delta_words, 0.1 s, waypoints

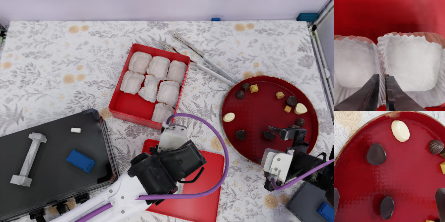R 259 621 133, -64 57 52, 20 -53 83, 88. L -7 688 66, 6 95 31, 97 2 -23, 5. Camera 755, 1 94 34, 100 -1 0

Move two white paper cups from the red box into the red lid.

R right 0 tipaway 0 L right 3 down 11 away 6 tipaway 3 ccw 1 tipright 1 close 1
